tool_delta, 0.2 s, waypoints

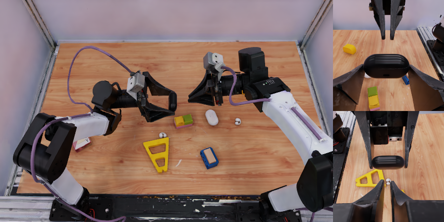R 57 677 442, -98 22 3, 3 2 100, 12. L -7 708 445, 99 -13 -2, -2 -1 -100, 68. Camera 943, -2 86 50, 100 3 0

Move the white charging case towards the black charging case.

R494503495499498500499 L498494492503500497459
